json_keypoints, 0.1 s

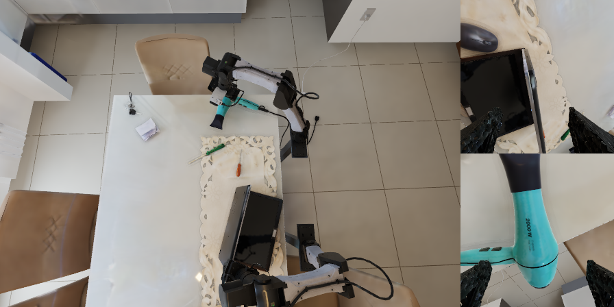R 396 -446 153, 10 0 -100, 90 -43 9, 94. L 354 301 276, 34 -6 -94, 86 -38 33, 68. Camera 362 95 1143, 0 -24 -97, -100 0 0
{"right": {"points": [384.3, -445.3, 272.7, 344.9, -421.1, 148.1, 447.1, -470.6, 158.4]}, "left": {"points": [313.1, 307.4, 389.1, 391.4, 284.1, 290.9, 315.7, 317.1, 261.7]}}

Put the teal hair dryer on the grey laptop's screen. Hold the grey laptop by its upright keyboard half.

{"right": {"points": [389.0, -452.4, 262.9, 341.7, -431.9, 140.5, 447.5, -474.0, 145.6]}, "left": {"points": [315.3, 305.2, 389.5, 391.5, 281.7, 289.7, 313.2, 308.4, 261.8]}}
